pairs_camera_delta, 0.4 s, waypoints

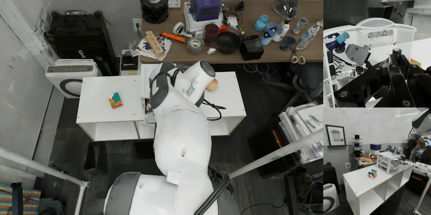R -23 16 925, -50 42 76, -86 -19 -47, 12. Camera 1315, 0 -46 -89

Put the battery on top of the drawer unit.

position x=-14 y=-86 z=+7 rotation rx=+0.9 ry=+20.2 rz=-9.5 grip=-12
